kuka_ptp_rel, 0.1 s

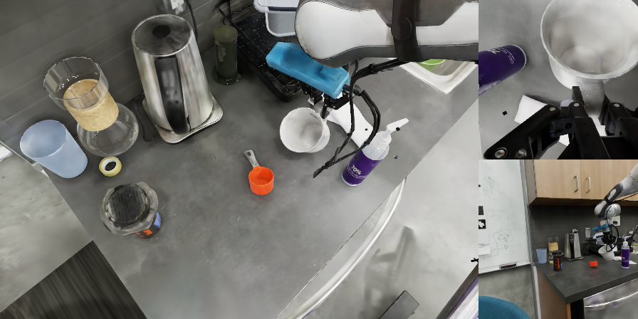R joints 8 15 -15 -109 4 112 77, 553 -59 120, -20 3 -98, 98 8 -20, 18. Camera 379 322 643, 34 -30 -89, -66 -75 0

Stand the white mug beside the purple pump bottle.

PTP_REL {A1 -2.69, A2 2.01, A3 0.14, A4 1.02, A5 4.89, A6 -2.56, A7 -7.43}
GRIP(0.0)
